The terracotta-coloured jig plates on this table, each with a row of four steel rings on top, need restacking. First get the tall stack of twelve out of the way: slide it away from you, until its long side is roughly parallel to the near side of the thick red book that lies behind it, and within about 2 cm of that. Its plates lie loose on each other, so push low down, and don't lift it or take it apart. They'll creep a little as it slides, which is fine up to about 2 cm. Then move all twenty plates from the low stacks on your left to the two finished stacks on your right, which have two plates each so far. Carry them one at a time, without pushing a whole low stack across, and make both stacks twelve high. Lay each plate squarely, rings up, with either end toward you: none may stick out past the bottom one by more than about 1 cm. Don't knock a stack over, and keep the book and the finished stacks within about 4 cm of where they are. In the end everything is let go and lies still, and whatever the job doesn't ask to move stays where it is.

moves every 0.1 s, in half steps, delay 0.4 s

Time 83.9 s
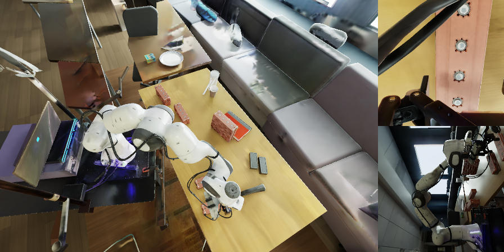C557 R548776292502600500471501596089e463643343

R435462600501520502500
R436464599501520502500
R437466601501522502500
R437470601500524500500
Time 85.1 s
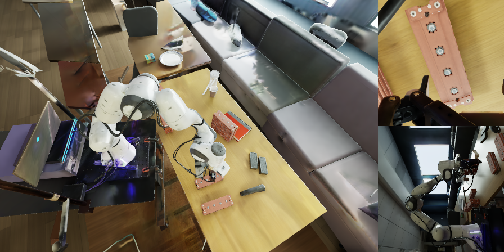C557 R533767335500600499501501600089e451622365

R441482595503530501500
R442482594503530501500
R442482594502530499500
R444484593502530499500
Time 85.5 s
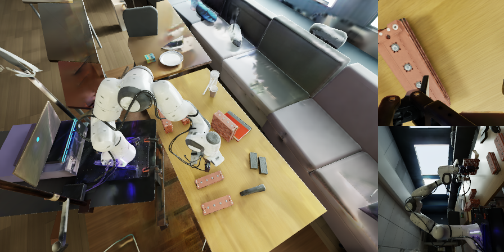C557 R528766349500600499515501599089e446619372

R444484593502530499500
R444486593503530501500
R443486591503532501500
R445488590503532501500
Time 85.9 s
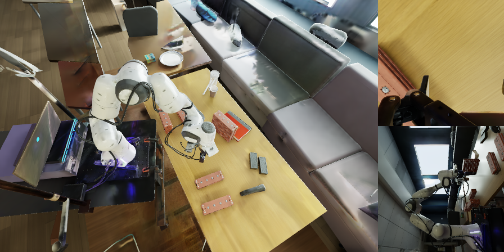C557 R523765362500600499528501596089e443617377

R444488588503530501500
R445490590503530501500e459478516
R446490587502530499500
R446490587502530499500
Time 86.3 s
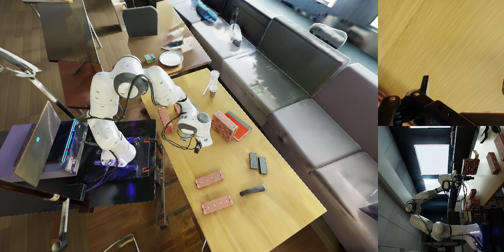C557 R517765378500600499544501590089e438615383

R445490590503528501500
R445492590503526501500
R445492590503526501500
R447494589501526502500
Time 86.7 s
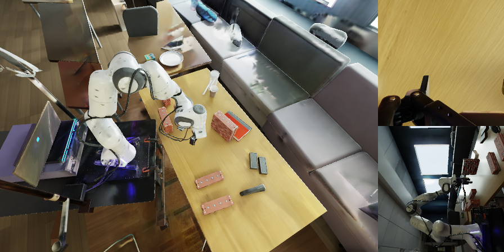C557 R512766392501600499558501582089e434615389

R446494587501526502500
R447498586501526502500
R451500585501526502500
R454502583501526502500
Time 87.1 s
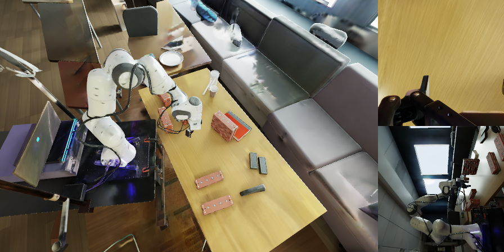C557 R507766406501600499568500573089e430614394

R456504582501524502500
R460508584499522503500
R461510586499522503500
R462512588499520503500
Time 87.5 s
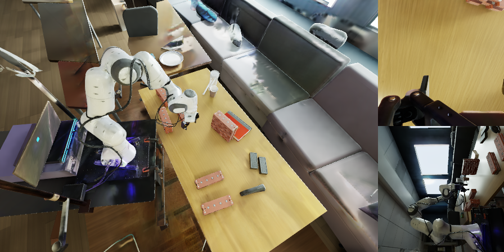C557 R500766420501600500577499564089e426615398

R460512589498518505500
R459514587498518505500
R459514587499516507500
R461514581499514507500
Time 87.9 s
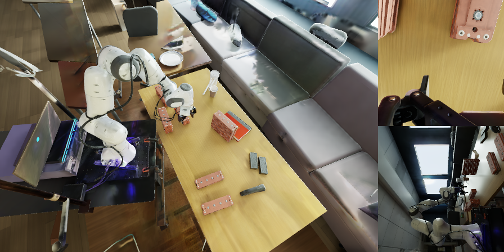C557 R496766432502600500583498556089e422616403

R468512561498510508500
R471512551497506506500
R473510542497504506500
R473510538498502505500
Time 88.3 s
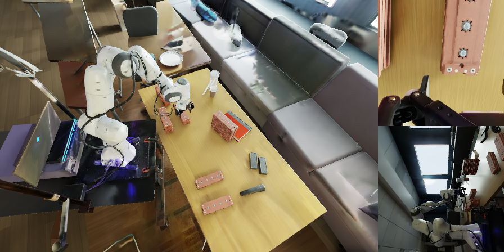C557 R491768447503600500587497549089e419619409

R475508532499502507500
R474506528499502507500
R478506522498502508500
R477506520498500508500
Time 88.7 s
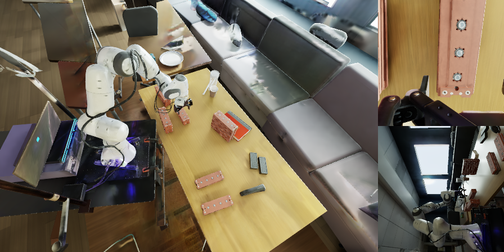C557 R488769455503600500588497547089e417621413

R477508520498500508500
R477508520498500508500
R477508517498502505500
R481506511498502505500
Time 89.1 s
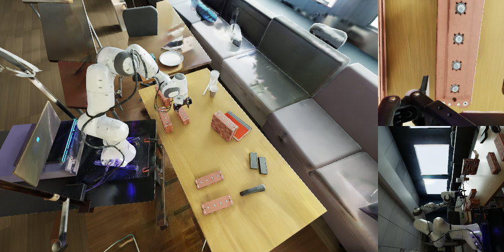C557 R487770458503600500588497547089e417622414

R481504506498502505500
R483502503499500507500
R485500502499500507500
R485500502499500507500
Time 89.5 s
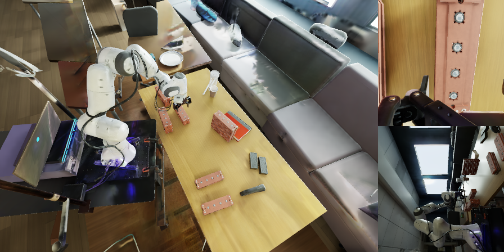C557 R486771461503600500588497547089e416623416

R485500502499500507500
R487500501
R489498501
R494498501
hold
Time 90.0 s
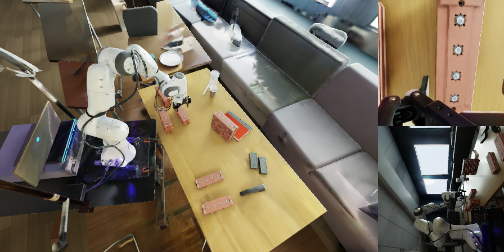C557 R485772461502600500589499547089e416624416

hold
hold
hold
R498516501500502500500
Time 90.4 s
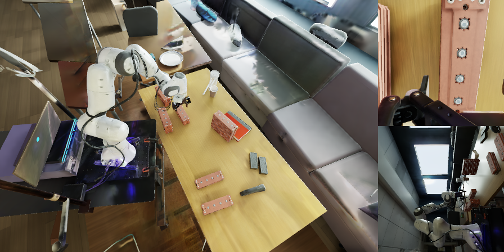C557 R484772462500600499589500546089e416624416

R497536504
R500556504
R505572504
R513566502
R515554503499500494500
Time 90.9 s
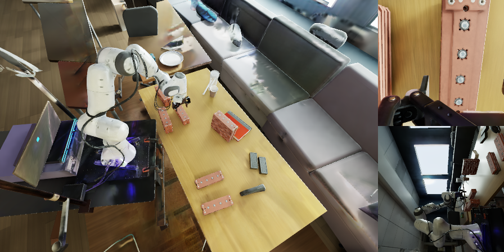C557 R483772462499600500589501546089e417625417

R518534504501500493500
R517518506502500495500
R515510506502500495500
R514506504502500495500
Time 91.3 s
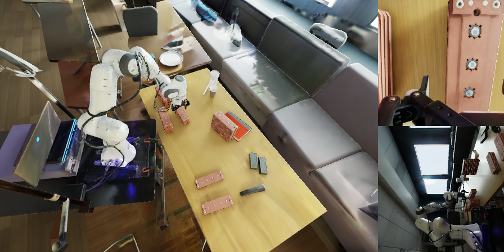C557 R482781462497600499589503545089e419628419

R513506502
R512506500
R509506500502500495460
R507506501501500497460
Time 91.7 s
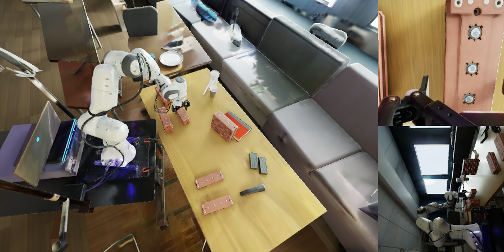C557 R483782462498600499589503545089e419630421

R503504501501500497460
R500502500500500500460
R500500500500500500460
R500498500500500500460
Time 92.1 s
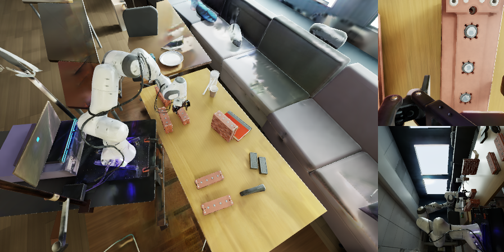C557 R484783462500600499589501545077e420631421

R500498500500500500460
R500498500500500500460
hold
hold
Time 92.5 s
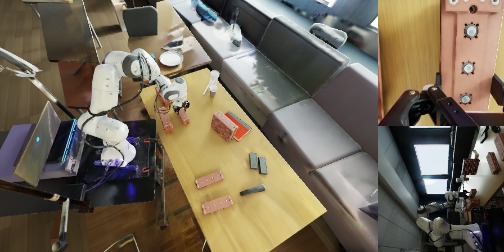C557 R484783462500600499589500545061e420631421

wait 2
R500482500
R500466500
R508450477
R514434456
R518434426498494501490
R515440407497490504490
R511448396497486504490
R511456393498482505490
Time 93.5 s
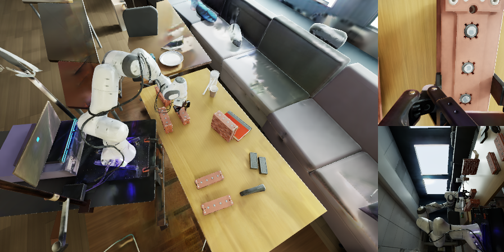C557 R487781462501600500590499544061e420630420

R513460392497478504490
R515462395499474503490
R517464399500472500490
R518468401500468500490
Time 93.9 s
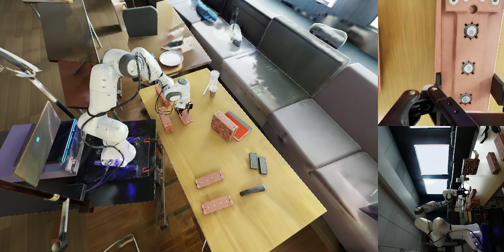C557 R492775449501600500587499549061e421625414

R516470402500466500490
R516472404500464500490
R516474404500464500490
R516474409500462500490
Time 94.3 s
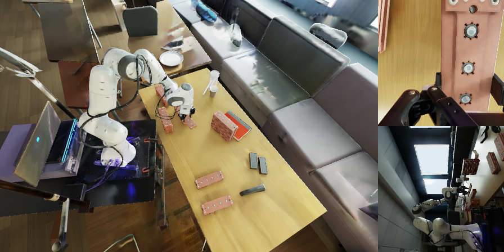C557 R496773436500600499582500558061e425621408

R516476409500460500490
R517476411502460499490
R516478413503460501490
R516478413503460501490
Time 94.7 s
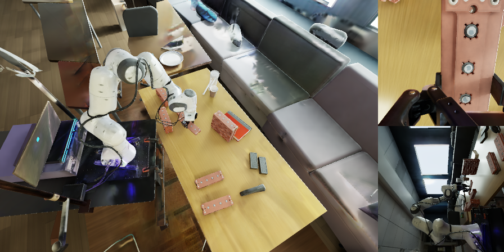C557 R502772420500600499569501572061e430619401

R518480412500458500490
R516480418500460500490
R516482418500460500490
R516484418502458499490
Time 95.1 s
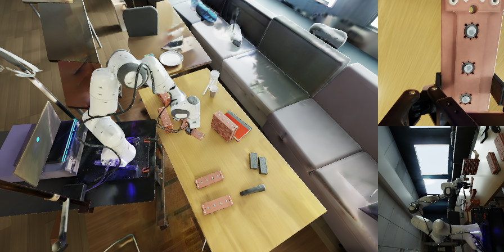C557 R507771406500600499554501584061e434617395

R516484422502460499490
R519484419502460499490
R522484417499458498490
R525484422499460498490
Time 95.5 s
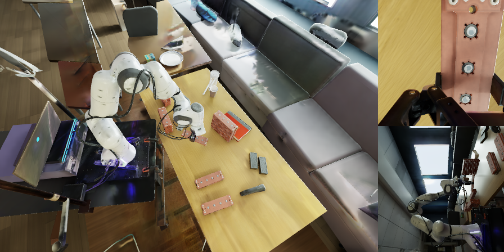C557 R511771393500600500537501593061e438617388

R529486420499460498490
R530490419500460500490
R532492418500460500490
R532496414500462500490
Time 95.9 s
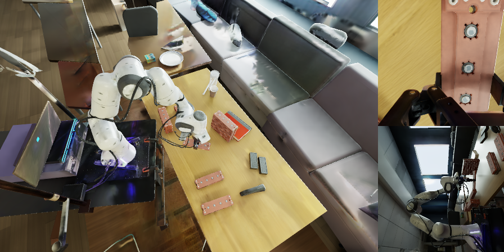C557 R515771379500600500518500598061e441617381

R532502414498462501490
R532506414497464504490
R533510415497464504490
R533512415497466504490e530522447
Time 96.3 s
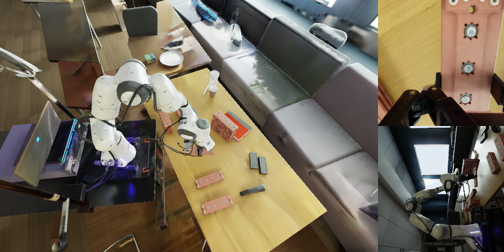C557 R520770366502600501499499600061e444617374

R533512415498468505490e529524445
R534514413498472505490
R534516413500474504490
R534518417500476504490
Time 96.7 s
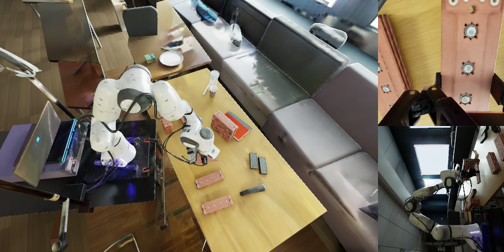C557 R525771352502600500482500598061e448619367

R523514443498482505490
R521516452498486505490
R519516460498490505490
R518516463498492505490
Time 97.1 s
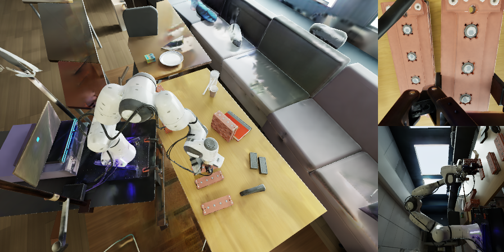C557 R529773339503600501471500596061e451623359

R514512467498494505490
R511512471498496505490
R508512477
R508512482
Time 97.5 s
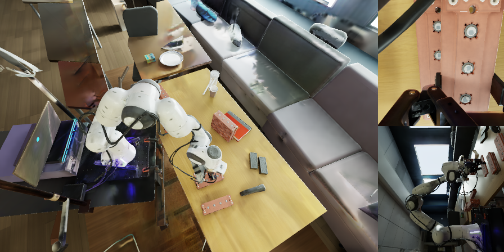C557 R533775331502600500467500594061e454626355

R505512484
R504508486
R503510489
R501512490
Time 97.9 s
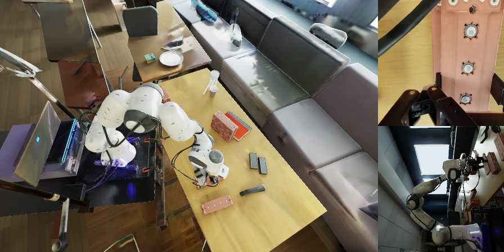C557 R534778327502600500466500594061e456629353

R501512493
R500508496
R500504496
hold
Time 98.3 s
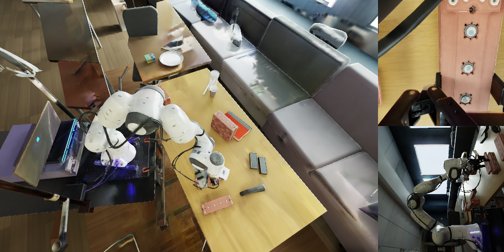C557 R535779326502600500466500594061e457631352

hold
R499496498
R497496499
R497498499
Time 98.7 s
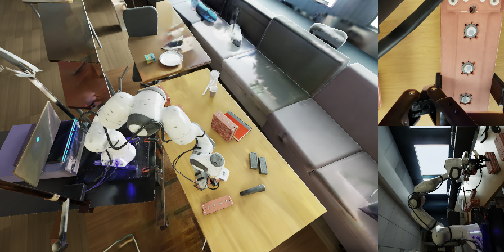C557 R535781325502600500466500594061e458632352

hold
hold
hold
hold
hold
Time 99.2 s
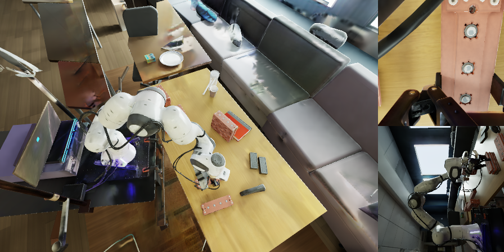C557 R535781325500600500464500593061e458632352

R499510503
R498520501
R500518500
R502514499
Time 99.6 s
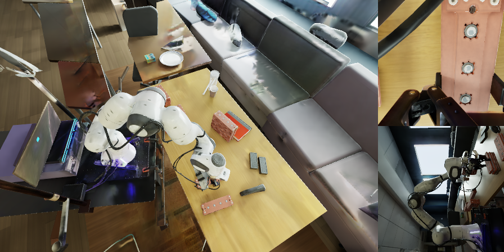C557 R535781325500600500464500593061e458632352

R505508497499502498514
R505504497499502498512
R505504497499502498512
R503504498499500498505
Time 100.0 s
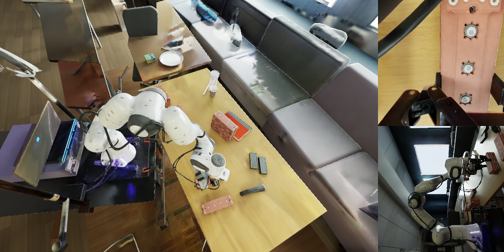C557 R534782325499600500465499593061e459633352

R502506499
R499508498
R500506500
R502504499
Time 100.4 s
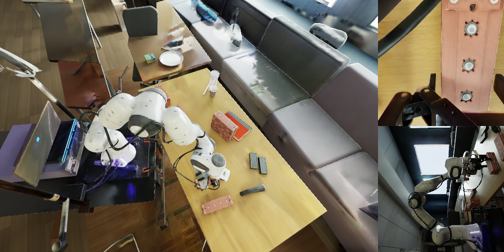C557 R535782325499600500465500594073e459633351

hold
hold
hold
R498486505500500500517
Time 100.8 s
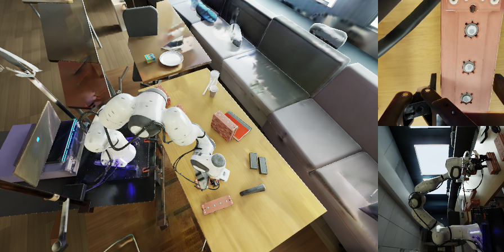C557 R535783325499600500465500594072e459633351

R496474509500500500517
R488458532500500500515
R477442554500500500505
R464440579500506500500
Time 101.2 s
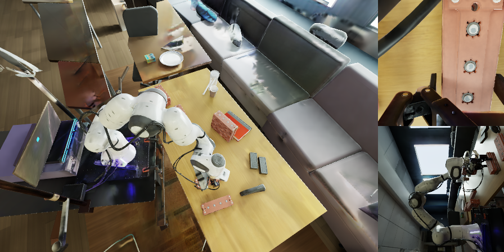C557 R535783325500600500465500594074e459633352

R449442593501512502500
R441448595499516503500
R437456592499522503500
R437462588498526501500
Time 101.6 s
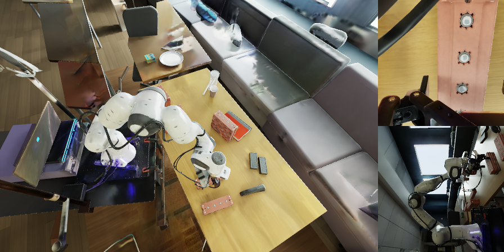C557 R536780328501600500465500594090e458631353

R439466584498528501500
R440468586500530500500
R440470586500532500500
R442472585500534500500
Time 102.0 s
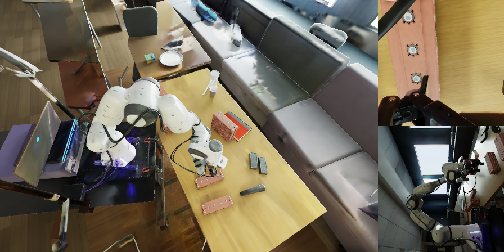C557 R531775345500600500474500597090e453625361

R443474587500538500500
R443476587502540499500
R445476586502540499500
R444478584502540499500
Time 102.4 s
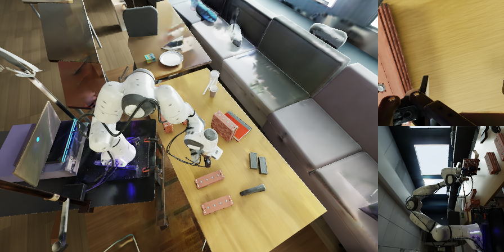C557 R526773358500600500488500599090e449621368

R445478583500542500500
R448480579500540500500
R448482579502542499500
R447484582502544499500
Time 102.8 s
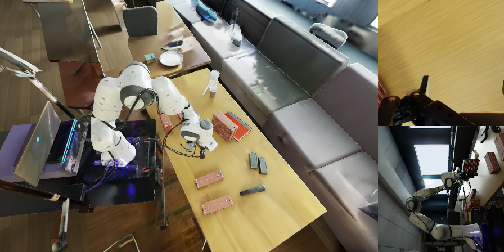C557 R520772373500600499506501600090e445619375

R450484574502542499500
R450484574502542499500
R450484576503542501500
R453486572503540501500
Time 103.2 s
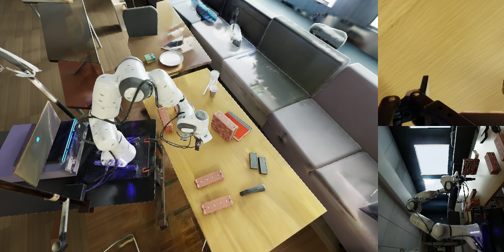C557 R515771386500600499526501597090e441617382

R452486575503540501500
R450488576503542501500
R450488574501540502500
R449492577501540502500
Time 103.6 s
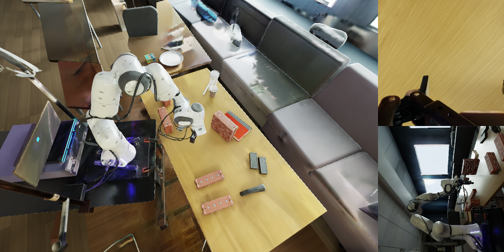C557 R510771399500600499544501590090e437617388

R450494578501540502500
R451496577501540502500
R451500577500538504500
R454502578500538504500
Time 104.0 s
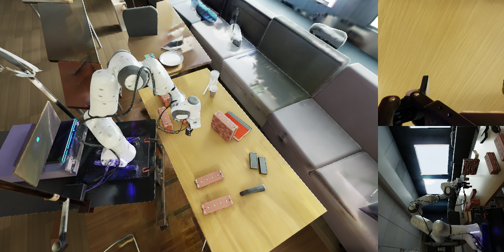C557 R505771412501600499560500580090e433617394

R459504578500536504500
R461506581500534504500
R462506583498534505500
R462508583498532505500
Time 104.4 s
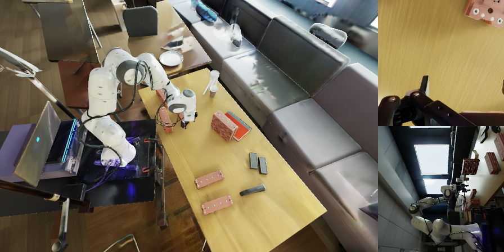C557 R499771426502600500573498568090e428617400

R462508583498528505500
R463510582498524505500
R467510576498520505500
R474508556498516505500
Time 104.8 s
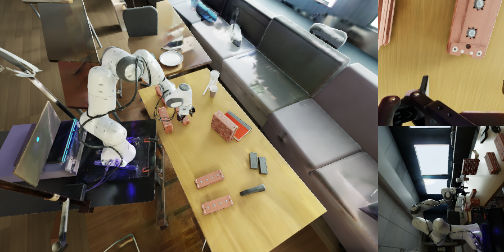C557 R493771439502600500583498556090e424619406

R477508545498512505500
R481506536498508505500
R481504531499506507500
R482504529499506507500
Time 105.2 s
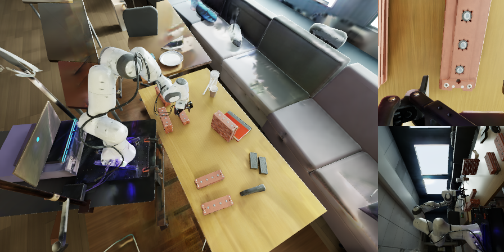C557 R489773452503600500587498549090e421622411

R482502526499506507500
R482504521499504507500
R481504520498504505500
R480506518498504505500
